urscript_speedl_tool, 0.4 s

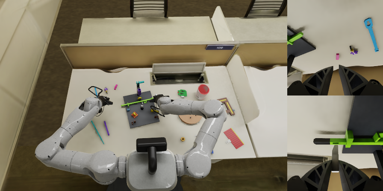R 113 1194 664, -17 72 68, -97 1 -25, 11. L -258 1137 607, 17 76 63, -97 0 26, 20. Camera 1272, 1 87 48, 100 -1 0

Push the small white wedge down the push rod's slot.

speedl(in_tool([0.012, 0.000, 0.014, -0.01, 0.00, 0.01]), a=5) # right
rq_move(238) # right
speedl(in_tool([0.000, 0.000, 0.000, 0.00, 0.00, 0.00]), a=5) # left
rq_move(194) # left
